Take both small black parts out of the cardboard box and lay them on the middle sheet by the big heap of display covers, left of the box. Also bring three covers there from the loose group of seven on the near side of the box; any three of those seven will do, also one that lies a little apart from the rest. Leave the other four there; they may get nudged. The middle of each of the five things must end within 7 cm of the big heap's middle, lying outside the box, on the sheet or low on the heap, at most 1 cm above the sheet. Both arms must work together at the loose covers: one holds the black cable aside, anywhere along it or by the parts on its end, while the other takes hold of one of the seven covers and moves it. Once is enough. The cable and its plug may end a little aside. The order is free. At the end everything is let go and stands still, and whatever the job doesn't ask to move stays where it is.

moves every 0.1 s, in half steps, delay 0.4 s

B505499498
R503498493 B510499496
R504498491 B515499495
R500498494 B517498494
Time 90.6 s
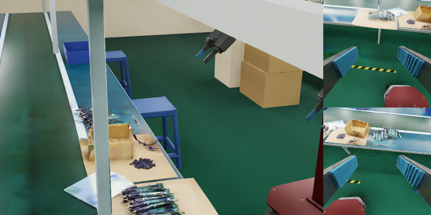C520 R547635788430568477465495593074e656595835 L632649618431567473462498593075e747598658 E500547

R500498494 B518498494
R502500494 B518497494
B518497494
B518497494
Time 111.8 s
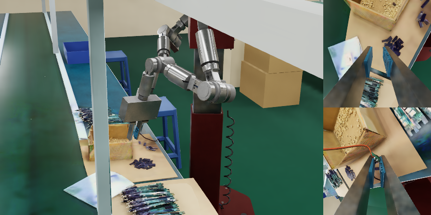C520 R474697718472587459536549580008e505607808 L473678650477596514583512554020e538613597 E500547

R503502522500514500500 L520514504494512494500
R505502522500518500500 L522516503494514492500e484494494
R507502522500518500500 L522514503496512492500e484494494
R504502520500516500500 L520512504496510494500
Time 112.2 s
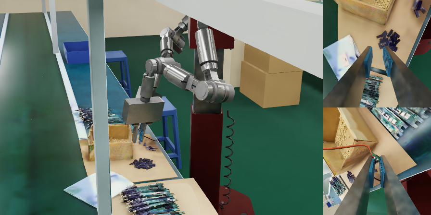C520 R474696723467587463546548575008e508610811 L478681650483598511588510546020e536612597 E500547

R504502518502514500500 L518512502496510496500
R504502516502512500500 L518512502496510496500
R504502514500512500500 L516510504496508496500
R502502514500510500500 L514508502496508496500
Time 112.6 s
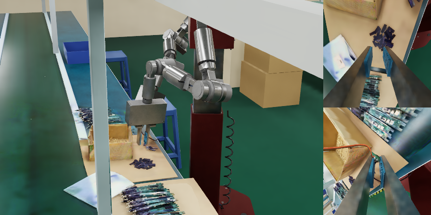C520 R475696727463587468555549567008e512613813 L483684651489599508592507538020e534612597 E500547

R502502512500508500500 L512508502496508496500
R502502512500508500500 L510508502498506496500
R502502508500506500500 L508506502498504498500
R502502508502506500500 L508504502498504498500
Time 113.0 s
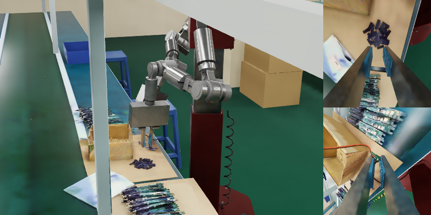C520 R476697730460587471561548562008e514614814 L486686652493600506595505531020e533613598 E500547

R502502508502506500500 L508506502498504498500
R502502508500506500500 L506506500498504498500
R502502508500506500500 L508504502498504498500
R502502506500506500500 L506504502498504498500
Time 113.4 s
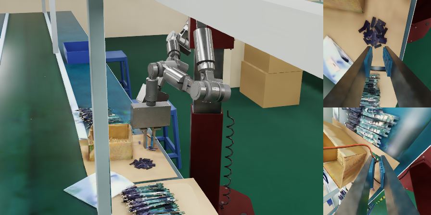C520 R476697733459587474565548559008e516615815 L488687652495600504596504528020e532613599 E500547

R500502506 L508506502500504496500
R502502508500504500500 L506504500498504498500e510510512
R502502508500506500500 L506504502498504498500e512514516
R502502506502506500500 L508506502
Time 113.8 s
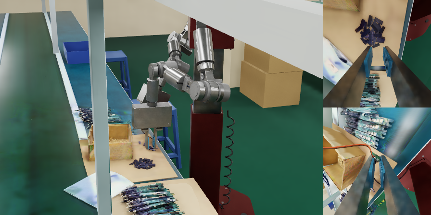C520 R477697733458587476567549556008e517616815 L490688652496600503597503525020e532614600 E500547

R502502508502506500500 L508506500498504498500
R502502506 L506504500
R500502506500504500500 L506504502498504498500
R500502506 L506504502
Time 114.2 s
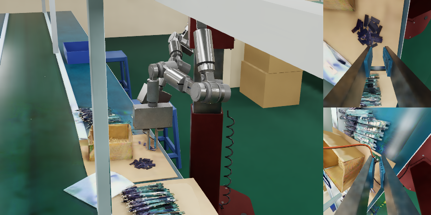C520 R477697735457587478570548553008e518617815 L491689652498600502598501522020e533615601 E500547

hold
Le508506506
Le508506506
hold
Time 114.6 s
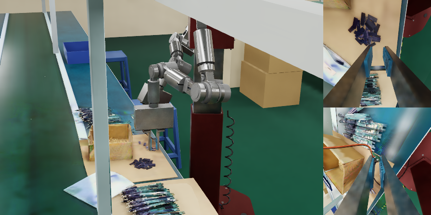C520 R478697736456587478571548551008e518617815 L493689652500600501598500519020e533615602 E500547

hold
hold
L498506504e500504506
L492518520500498500500e497512522
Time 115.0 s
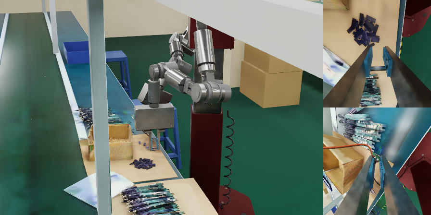C520 R478697736456587478571548551008e519617815 L493690653500600501598500519020e533616603 E500547

L487530542502496498500e489522544
L481540562e483528564
L478544583500496500500e478530583
L474542599e474528597
L475536611e470520605
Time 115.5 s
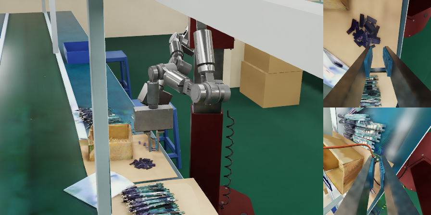C520 R478697736456587479571548551008e519617815 L492693656501600500598499521020e532618609 E500547

L477526617504502500500e470512605
L475518613502504500500e470504603
L478508605500506502500e472496597
L482500588500506502500e478492579
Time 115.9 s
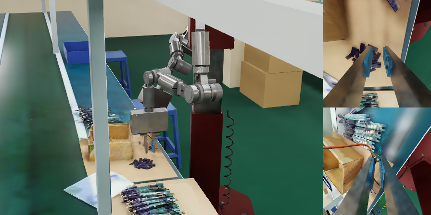C520 R478697736456587479571548551008e519617815 L487703676501600500597499523020e527623627 E500547

L488496568e483490560
L493496540500502502500e491494534
L496500514e498498512
hold
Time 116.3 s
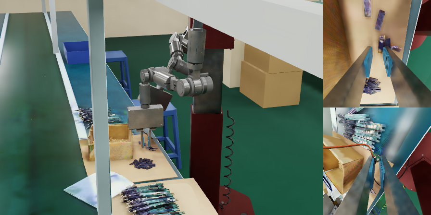C520 R478697736456587479571548551008e519617815 L483705699501600500598499519020e521623646 E500547

hold
hold
hold
L502506504e500500502
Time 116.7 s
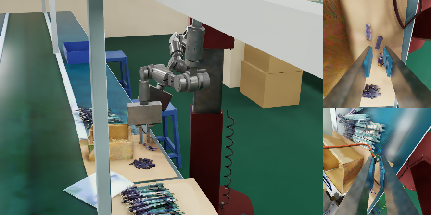C520 R478697736456587479571548551008e519617815 L482705702500600500598500518020e520622651 E500547

L502518506e500500506
L502520508e500500508
L500510504e500500504
hold
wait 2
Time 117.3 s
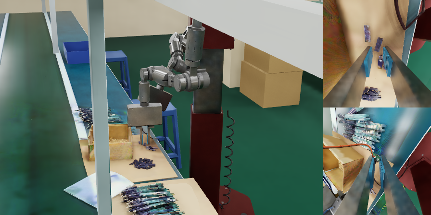C520 R478697736456587479571548551008e519617815 L482708703500600500598500518020e520622652 E500547

hold
L500504500
L500506500
L500506500
L500508500e514504512
L500506500e514504510
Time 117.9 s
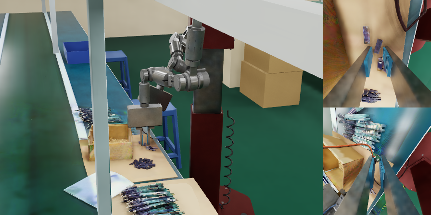C520 R478697736456587479571548551008e519617815 L482708703500600500598500518020e520622653 E500547

hold
L502500500500500500488
L500500500500500500488
hold
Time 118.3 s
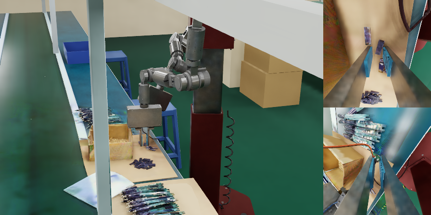C520 R478697736456587479571548551008e519617815 L482709703499600500598501517020e521622653 E500547

hold
hold
hold
L500490500
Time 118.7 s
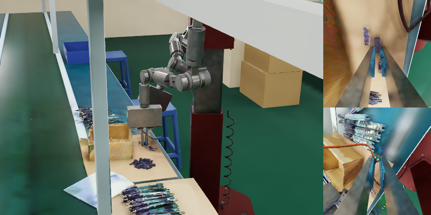C520 R478697736456587479571548551008e519617815 L482709703499600500598501518008e521622654 E500547

L500478500
L500474500
L500482498
L500496498
Le508502506
Le508502506
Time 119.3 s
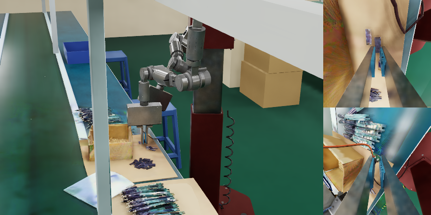C520 R478697736456587479571548551008e519617815 L481705704499600500598501518008e522622654 E500547

hold
hold
hold
L504504490e506504490
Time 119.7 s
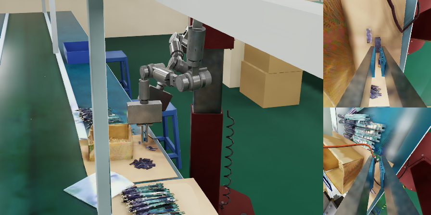C520 R478697736456587479571548551008e519617815 L482704704499600500598501518008e522623653 E500547

L515510460502498498500e519512464
L526514421502496498500e534518431
L535512389500496498500e546518407
L539504377e552510397
L541492377e554500395
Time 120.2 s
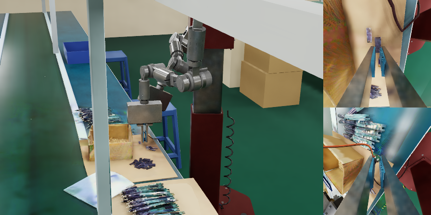C520 R478697736456587479571548551008e519617815 L483705701499600501598500518008e525624649 E500547

L537484391e548492405
L530482411498502502500e538488423
L519486448e523490453
L508496480e508496484
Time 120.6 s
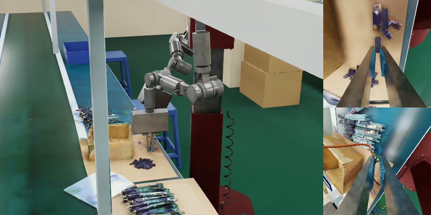C520 R478697736456587479571548551008e519617815 L491704674500600502598500520008e535625628 E500547

hold
hold
hold
hold
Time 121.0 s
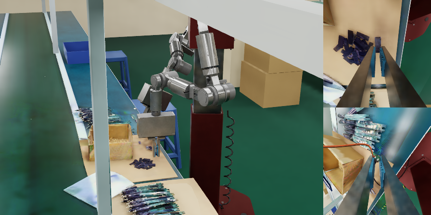C520 R478697736456587479571548551008e519617815 L495702664500600501598500520008e540624618 E500547

L498508500
L498516500
L498516500
L500510500
L500510500
L498512500
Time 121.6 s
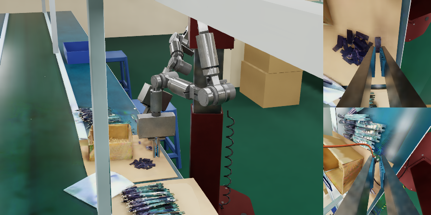C520 R478697736456587479571548551008e519617815 L495704664500600501598500519008e540624618 E500547

L498512500
L500510500
L498508500
L500506500500500500513
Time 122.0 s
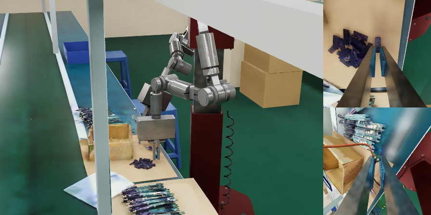C520 R478697736456587479571548551008e519617815 L495706664500600501598500519008e540624618 E500547

L500502500500500500513
hold
hold
hold
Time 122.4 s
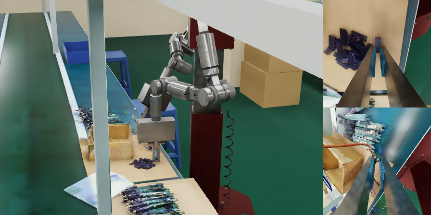C520 R478697736456587479571548551008e519617815 L495707664500600501598500519016e540624618 E500547

hold
L500488502
L500476500
L500478500
L500490500
hold
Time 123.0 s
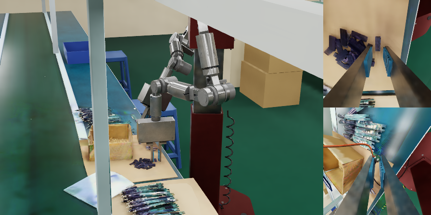C520 R478697736456587479571548551008e519617815 L494706664500600501598500519020e540624618 E500547

hold
hold
L496504508e494504510
L485510534500498498500e481508534
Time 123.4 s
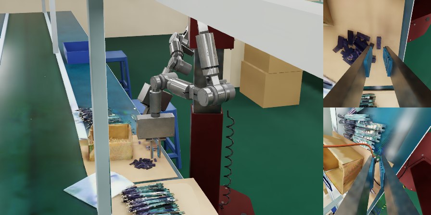C520 R478697736456587479571548551008e519617815 L494703664499600501598501519020e539624619 E500547

L470516571500496498500e462512565
L458514601502496498500e446508589
L449504621e436500605
L447494627e435488612
L447480627e434476610
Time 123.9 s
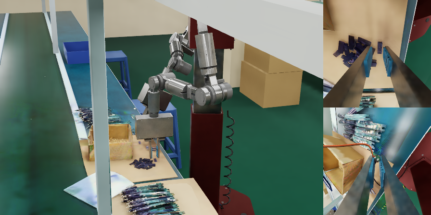C520 R478697736456587479571548551008e519617815 L490706673501600500598499521020e533625629 E500547

L455470613500502502500e444470597
L466472587500504504500e460472575
L477480555e475480545
L493492522e488492518
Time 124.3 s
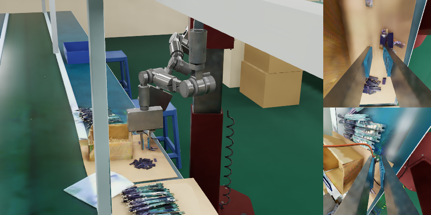C520 R478697736456587479571548551008e519617815 L481705697502600501598498522020e523623647 E500547

L498498506
hold
hold
hold
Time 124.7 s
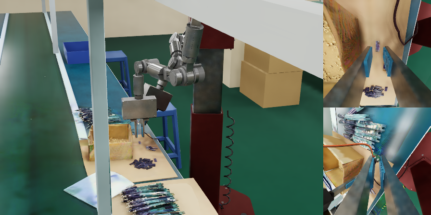C520 R478697736456587479571548551008e519617815 L476701709500600501598500520020e516619659 E500547

L502516500e500500502
L502542502e498498506
L502546502e496498508
L502522500e498498504
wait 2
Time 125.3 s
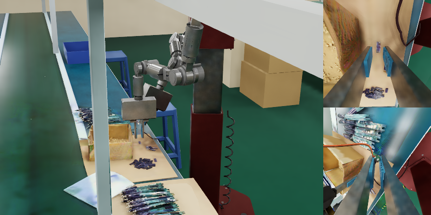C520 R478697736456587479571548551008e519617815 L476706709500600501598500520020e516619659 E500547

hold
hold
L500504500
L500506500
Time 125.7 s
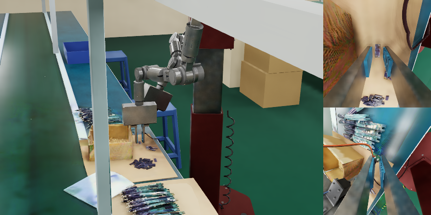C520 R478697736456587479571548551008e519617815 L476708709500600501598500520020e516619660 E500547

L500506500
L500508498
L500504498
hold
L500502500500500500487
L500502500500500500487
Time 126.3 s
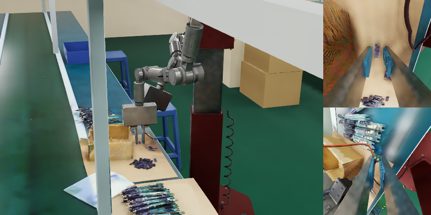C520 R478697736456587479571548551008e519617815 L476709709500600501598500520020e516619660 E500547

hold
hold
hold
hold
